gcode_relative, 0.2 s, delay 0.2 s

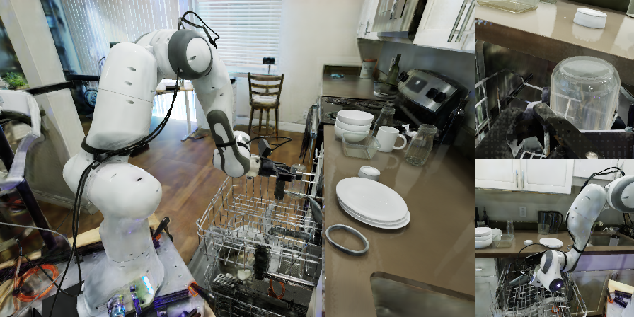R 644 -12 -19, 79 -57 -20, -55 -82 16, 63. Camera -25 -506 484, 52 71 -48, 81 -59 2

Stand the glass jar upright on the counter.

G91 G1 X0.1 Y0.3 Z0.2 A0.0 B0.0 C0.0 S22.8
